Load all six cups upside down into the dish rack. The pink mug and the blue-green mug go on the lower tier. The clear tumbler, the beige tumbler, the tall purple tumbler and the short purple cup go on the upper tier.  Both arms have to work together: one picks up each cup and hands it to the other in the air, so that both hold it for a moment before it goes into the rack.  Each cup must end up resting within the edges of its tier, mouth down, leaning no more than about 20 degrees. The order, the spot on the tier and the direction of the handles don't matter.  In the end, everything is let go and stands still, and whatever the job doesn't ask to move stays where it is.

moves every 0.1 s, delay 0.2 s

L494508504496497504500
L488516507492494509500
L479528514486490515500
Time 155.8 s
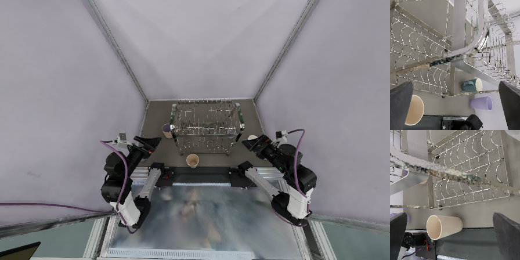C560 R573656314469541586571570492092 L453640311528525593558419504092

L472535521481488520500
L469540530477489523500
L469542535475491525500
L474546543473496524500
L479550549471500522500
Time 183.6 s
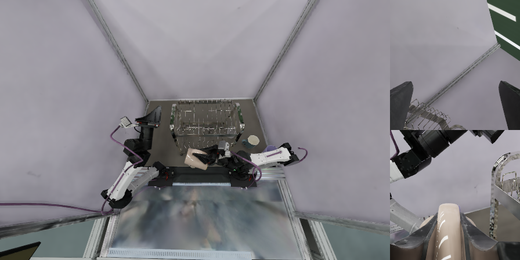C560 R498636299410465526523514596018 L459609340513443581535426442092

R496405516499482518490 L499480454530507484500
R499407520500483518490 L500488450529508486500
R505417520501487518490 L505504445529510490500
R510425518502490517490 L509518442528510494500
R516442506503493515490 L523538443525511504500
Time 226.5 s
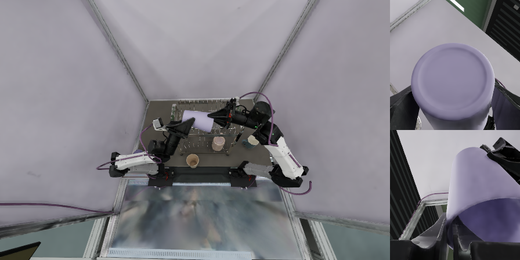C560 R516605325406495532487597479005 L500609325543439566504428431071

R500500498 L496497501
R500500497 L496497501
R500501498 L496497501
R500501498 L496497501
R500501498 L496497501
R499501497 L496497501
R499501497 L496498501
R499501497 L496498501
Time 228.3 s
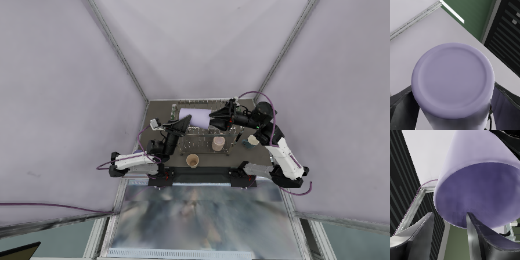C560 R516603320403492524487597481036 L496606327536438570501425434071

R498507516497507498500 L511505495503503506490
R510508508497504498500 L510505496503503506490
R521509499497500498500 L509504497502502505490
R537509493498498498500 L505503498502501503490
R548506483499495499500 L502502499
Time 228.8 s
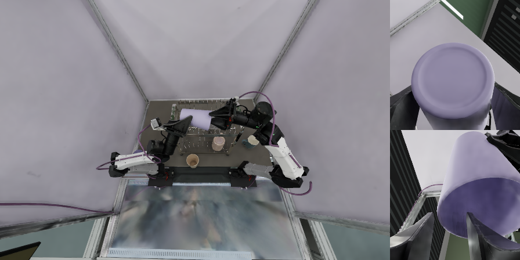C560 R517604324405493530487597480036 L498607326540438568502427432071

R545506470504492496500 L507501502503501506490
R536509461509490493500 L513501505504502512490
R511513451515485487500 L518498512507503521490
R495514447522483484500 L520493515509504526490
R484513446526481482500 L521492518510506531490
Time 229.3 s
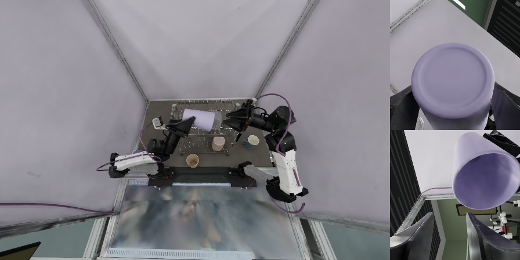C560 R534606319406494533489599488036 L501607328547440565509430429071

R483516452528483482500 L524498520510508535490
R485521466528489482500 L526505522509509539490
R486524474527492481500 L525511525508510541490
R487527478528493481500 L522515526507511541490
R489526479529494481500 L518516528508511541490
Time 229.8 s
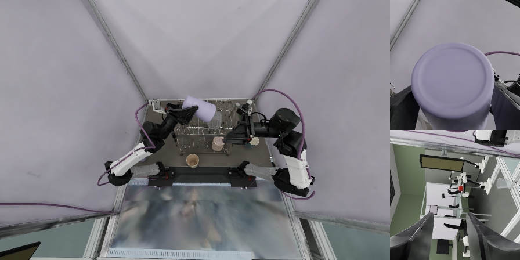C560 R528607296400504502504598519036 L503600338568452556529448420071

R491529480530494482500 L513519530509512539490
R492531480530494482500 L510522531510513538490
R491535481531494482500 L507527532511514535490
R489537480532493481500 L505531531511514533490
R483545480532493479510 L507539528511516531490
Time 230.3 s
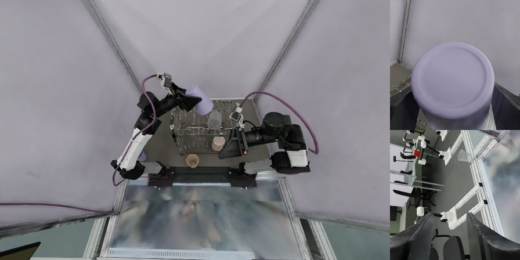C560 R523614281404524487514585551036 L506601352589483543537472411071

R479551480532493478510 L510544526511518530490
R474562488530494475508 L517553520511519526490
R472567495528495473500 L522559517510520523490
R471572508525497471500 L518557511506514518490
R473571516521498471500 L513543508505509512490
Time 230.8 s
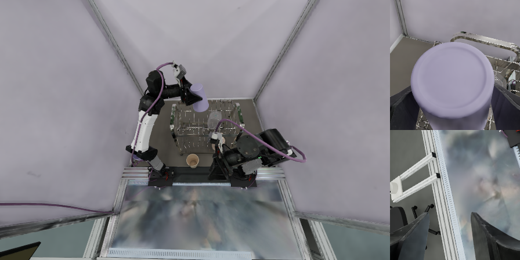C560 R511634269418556487526557578045 L509615362597510521522492403071

R475572526518499471500 L508524503505505506490
R476574533516500471500 L505511500506503502490
R478577537514501470500 L504505501505501501490
R481578537512501470500 L503501501505500500490
R483577538510501471500 L502496500506499499490
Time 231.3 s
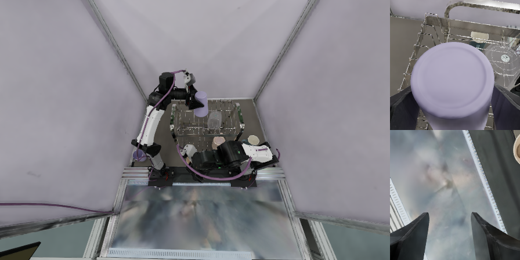C560 R498662277444583502542526587045 L512627364597521513514493401071

R486577540510501472500 L502496500506499499490
R489574540509501474500 L502495500505499499490
R490572540509501475500 L501493501505499499490
R494559534507501480500 L500494503504498499490
R497547528506500484500 L499497504502498500490
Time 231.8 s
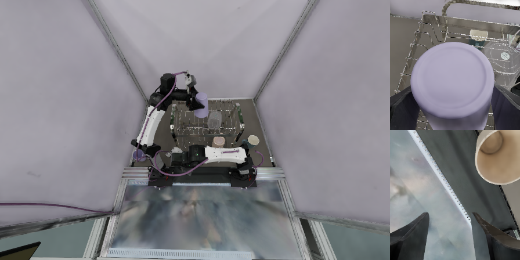C560 R490693290476596512550501587045 L513627363597520512513496401071

R502526519504500490500 L499497503
R504510511503499495500 L499498501
R506501508502499497500 L499498500
R507500506502500497500
R508500506501500496500
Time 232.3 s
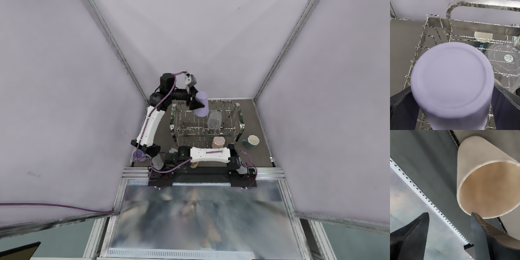C560 R487705296487598516550493586045 L512626364597519514515499401071

R508500506501500496500 L500502500
R508500505501500496500 L500504501
R508500504501500497500 L500505501
R506500502 L501505501
R504500500 L501504501
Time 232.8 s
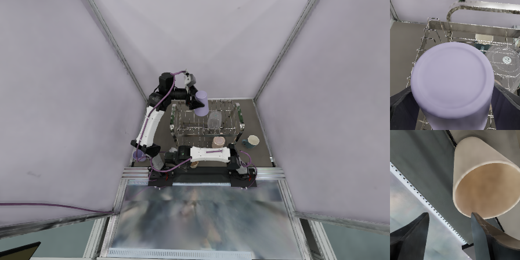C560 R489705297489598517550491586045 L512625364597519514515499401071

R503499500 L501504502
L501503502
L501503502
L501503502
L501502502
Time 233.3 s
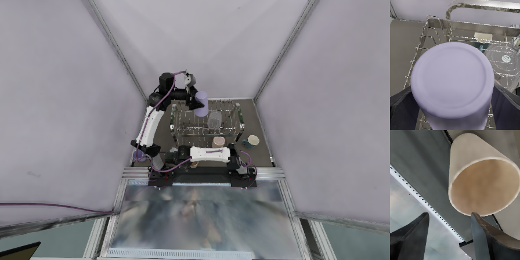C560 R490705297490598517549490586045 L512625363597519514515499401071

L501502502
L501502502
hold
hold
hold
L499498499
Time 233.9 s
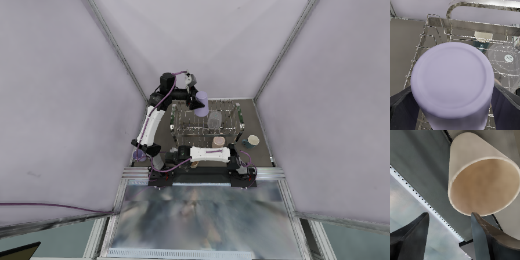C560 R490705297491598517549490586045 L513626364597520514515498401071

R497506501 L499501499502500499490
R494514503500500502500 L498505499
R494522503 L497513498
R493525504500500504500 L495517496503500498490
R493522503500500505500 L494513494505500497490
R492518502500500506500 L495507493507501496490
R491511502500500507500 L496502495507500496490
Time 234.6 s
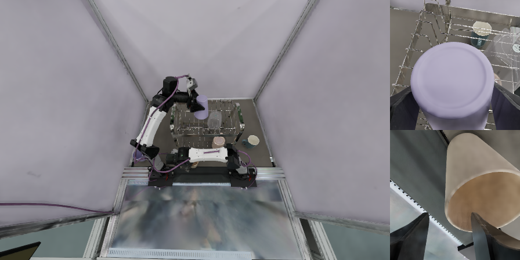C560 R492715298496598517549487586045 L513636364596523513515493401071

R492508501500499506500 L497506497504501498490
R492502501500499506477 L498505498503500499490
R493497501500499505477 L498505499
R493494500500500505482 L498505499
R494493500500500505500 L498505499
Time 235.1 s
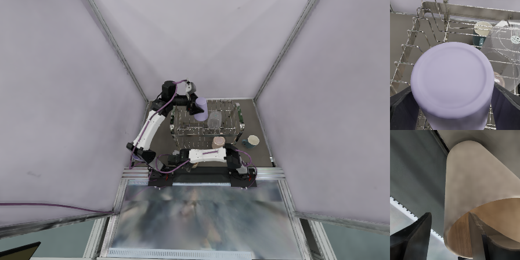C560 R491720299494598517549488586024 L512636363597520513514498401071

R495493500500500504500 L498505498
R495493500500500504500 L497505498
R496494500500500503500 L498504499
R497496500500500502478 L498504499499500500523
R498498500500500501478 L499504500498500501523
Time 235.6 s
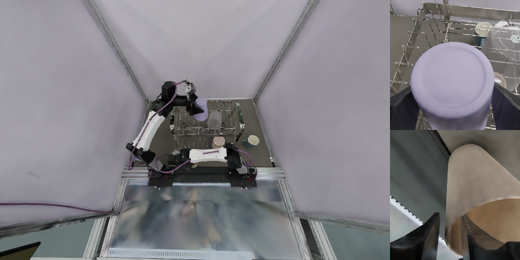C560 R491719299491598517549489586022 L512636363597519514514500401071

R498500500500500501487 L499504500498500501522
hold
hold
L500498500
L500498500
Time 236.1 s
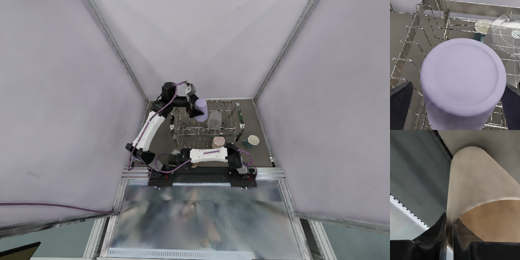C560 R490719299490598517549490586005 L511638363597520514514498401092

R503489505499500499496 L488493496499501500500
R505478511499499498496 L476489493499502500500
R504465510499499499496 L461479491499501499500
R502456506499498501496 L453471488500501498500
R503450493498496505496 L457456477500495494500
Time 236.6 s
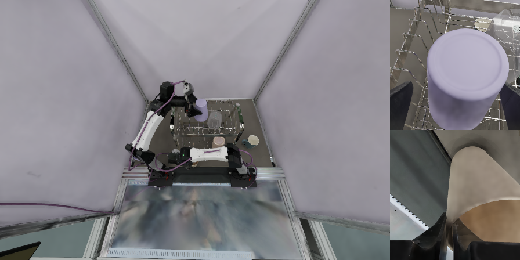C560 R489714302489598518550490586005 L506637364597521515516496401092

R506447484497495508496 L464444467500489490500
R509435475496493516496 L479440457499483484500
R509422468495492523496 L488438453498479478500
R510413465495491530496 L492445460497476473500
R510409467494491534496 L495450470496476469500
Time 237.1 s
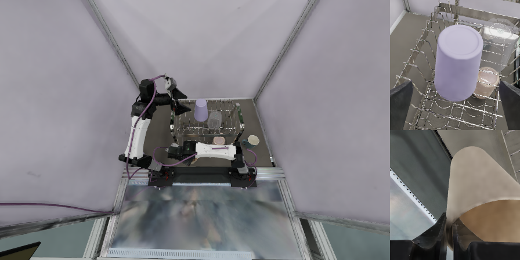C560 R490694300474595516548498588005 L492620353595510530530495405092

R510412473494492536496 L493457481494476465500
R507416477493492537496 L491462488493477463500
R504418484494492538496 L486466490493479462500
R502419488494492538496 L482465489495480461500
R502419496496492538496 L476466490496481460500
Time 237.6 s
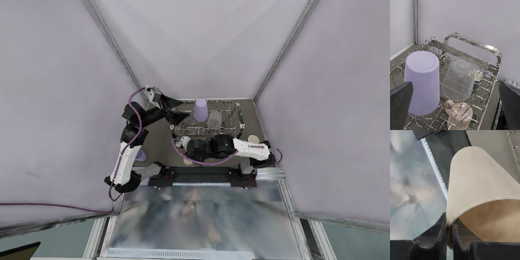C560 R499659292434575509536521591005 L491608336586482548544478413092

R501419503497492539496 L472468490496483460500
R502418516499494540496 L467472492495484459500
R503416523500495542496 L464476493494485458500
R504417532503496542496 L464485495492488459500
R504417537506497542496 L464495498489490460500
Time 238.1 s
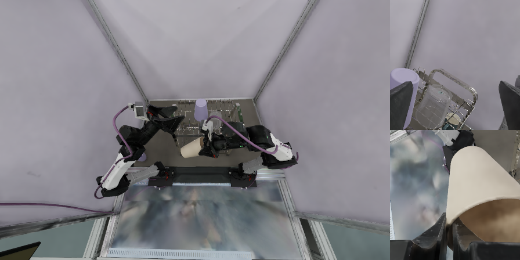C560 R507630298408539507522537590005 L484600325566452558540458419092

R504422542509498539496 L469505500488492463500
R504426543511499536496 L475511499487495466500
R502440537510498529496 L492514500487497471500
R501452530509498523496 L506515502486499475500
R496467513506495515496 L522513503487500479500
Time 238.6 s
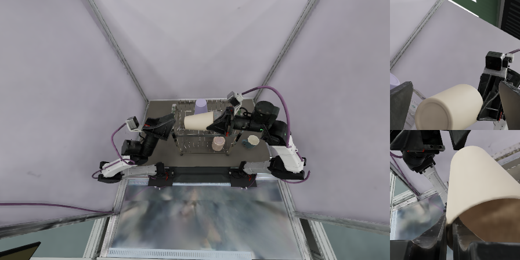C560 R516607319402498522519538590005 L479604321545439565520436426092

R492478502505493510496 L537515503488501483500
R490484496503492507496 L542515502490501488500
R490488497503493505496 L539515500493501492500
R490491499502495504496 L520509500495500494500
R491493501502496504496 L505504500497500495500
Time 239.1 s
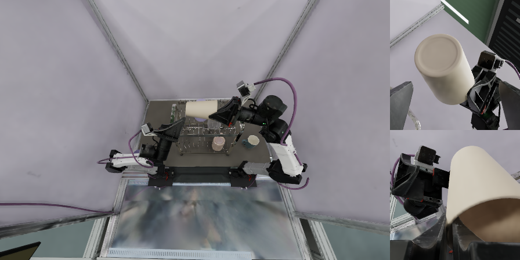C560 R517601323403487521515536592005 L494608321536440572506425434092

R491494502501497503496 L495500499498500496500
R492496502501498502496 L496500499
R495498502 L500503498
R498499501 L503504498
R502498498 L504505498
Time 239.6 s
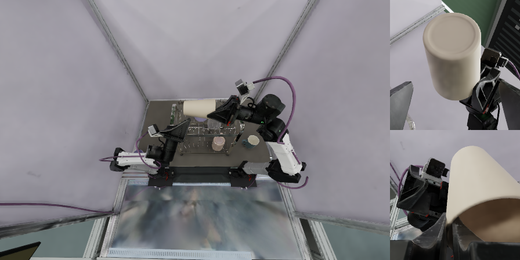C560 R514599323403484517511535593005 L494608321533440573502423436092

R502498498 L504505499
R502499498 L504504500
R502500498 L504504500
R502500498 L504504500
R502500498 L503504500
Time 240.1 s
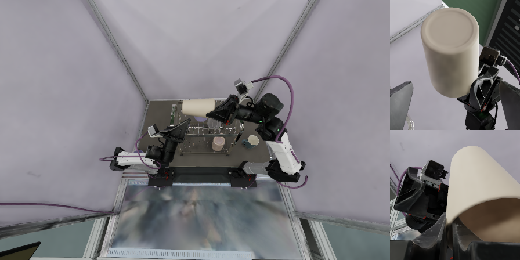C560 R514599323403484517511535593005 L494608321533441573502423436092

L503502500
L502501500
R499502501
R499502501
R499502501
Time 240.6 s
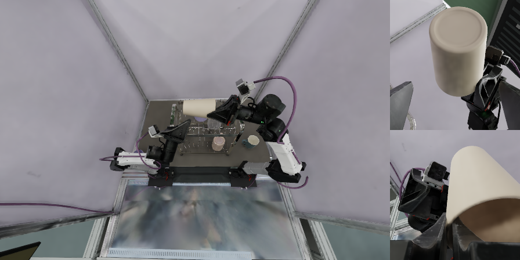C560 R515598322403483517510534593005 L495609321534441573503423436092

R499502501
R499502501 L504497503501501501500
R499502501 L506494505501503501500
R499502501 L506488511501504501500
L504479514502506499500
L503470515503506497500
L503466513503507495500
L506468511502507496500
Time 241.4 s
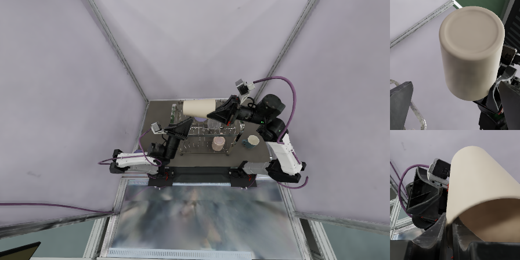C560 R515599322403484517510535593005 L497608327535443574508423437092

L509471511502507496500
L507475508502506496500
L505478506502505496500
L502482500502504496500
L496483498502503496500
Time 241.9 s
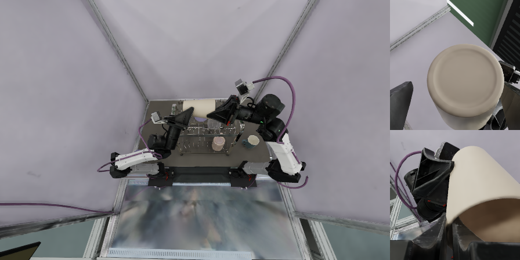C560 R515599323403484517511535593005 L500602334536443574506423437092

L494484496502503496460
L494484496502503495460
R500498500 L493486497502502496460
R501495498 L493488499501501496460
R501496498 L494489499501501496460
